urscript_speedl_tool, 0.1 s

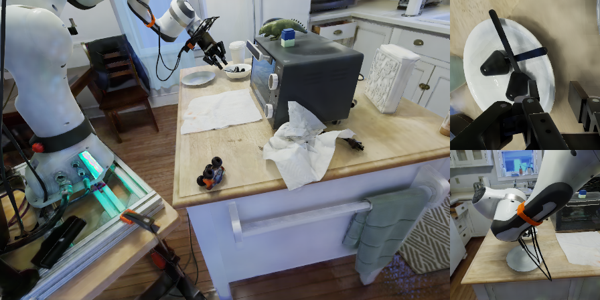R -47 333 1119, 53 81 -25, -74 59 33, 34. Camera 390, -7 61 79, 99 11 0

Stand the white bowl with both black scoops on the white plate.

speedl(in_tool([0.003, -0.002, 0.047, 0.01, 0.04, 0.00]), a=5)
rq_move(181)
